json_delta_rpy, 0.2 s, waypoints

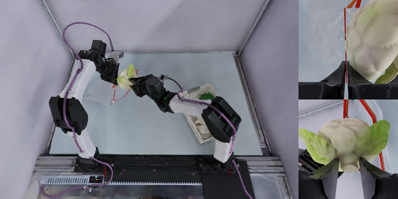R 370 120 202, 77 56 -32, -36 -4 -93, 34. L 380 204 189, 30 -38 -87, -47 -85 21, 1. Camera -171 9 958, 50 3 -86, 1 -100 -3

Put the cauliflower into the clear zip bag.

{"right": {"position": {"x": -13.7, "y": -1.6, "z": -36.7}, "rotation": {"roll": -9.7, "pitch": 7.4, "yaw": -1.1}, "grip": 0.18}, "left": {"position": {"x": -1.5, "y": -9.2, "z": 0.2}, "rotation": {"roll": 2.4, "pitch": -3.5, "yaw": 0.3}, "grip": 0.00}}
